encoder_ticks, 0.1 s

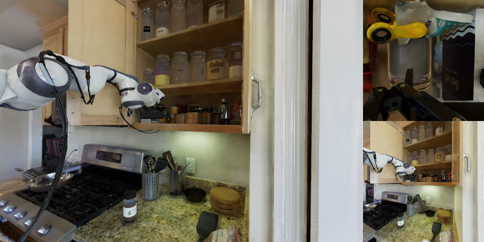R joints 26 31 -26 -69 85 154 -77, 886 143 596, 86 44 -27, -46 89 0, 88. Camera 44 -480 530, 90 44 0, 44 -90 1
2342,2405,1754,1261,3020,3800,1175,88

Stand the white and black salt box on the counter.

2332,2429,1748,1293,3018,3788,1190,88
